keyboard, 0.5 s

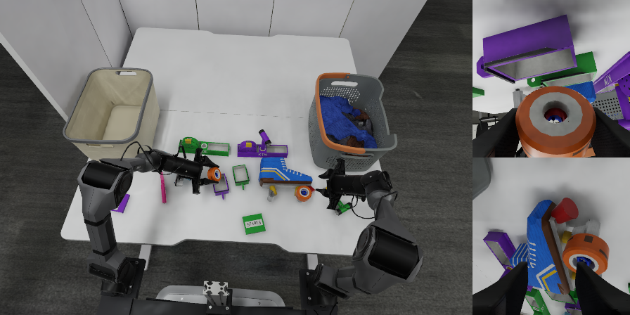R 314 840 392, -34 85 41, -25 33 -91, 41. L -57 890 448, 81 58 8, 1 -15 99, 54. Camera 973, 2 86 51, 100 -2 0

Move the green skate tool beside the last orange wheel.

R> d84 f48 s19 k11 e35 j11 x1 L> d1 r1 x12
